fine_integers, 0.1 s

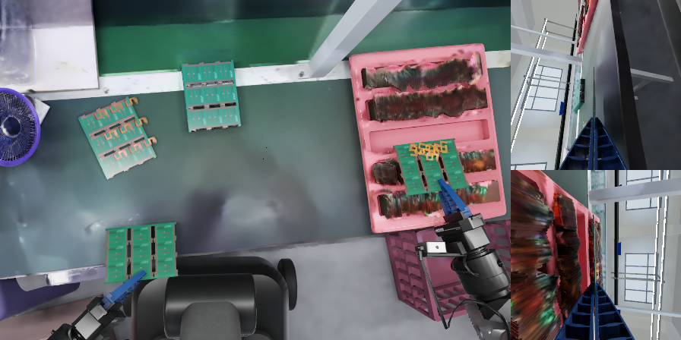R 296 -489 91, 92 30 -23, 23 2 97, 1. L 111 156 53, 68 -70 -21, -33 -3 -94, 1. Camera 293 6 862, 5 -11 -99, 0 -99 11
29625,-48938,9116,12327,16139,13225,122,11056,15555,5319,-10945,19424,-17366,131

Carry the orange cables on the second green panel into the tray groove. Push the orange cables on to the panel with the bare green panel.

29947,-48929,8641,12987,16775,12749,0,10927,16057,3912,-10575,19227,-17430,0
